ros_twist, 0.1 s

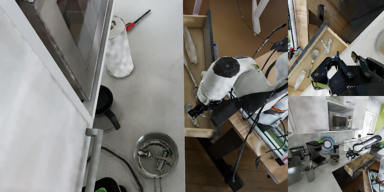R 110 383 89, -1 4 -100, -14 99 4, 45. Camera -79 734 948, 39 -20 -90, -48 -88 -1

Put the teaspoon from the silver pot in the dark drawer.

twist: {linear: {x: -0.071, y: 0.249, z: 0.100}, angular: {x: -0.01, y: 0.00, z: 0.64}}
gripper: {position: 0.045}
